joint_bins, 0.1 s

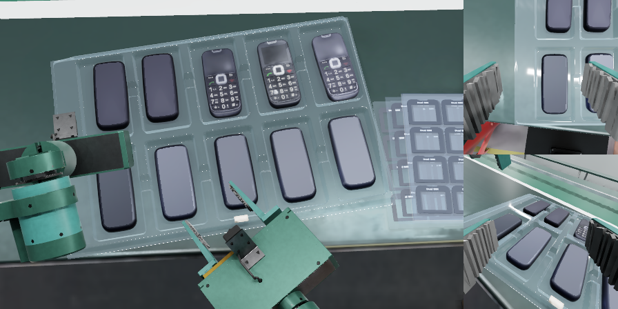R joints -83 89 20 -83 -69 50 74, 334 21 128, 80 54 -25, 60 -78 21, 72. L joints 49 83 -27 -96 -15 106 -86, 408 199 153, 41 6 -91, 15 -99 0, 62. Camera 25 6 1051, 39 -1 -92, -3 -100 0

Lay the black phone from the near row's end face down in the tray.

128 128 128 128 128 128 128 229 128 128 128 128 128 128 128 191
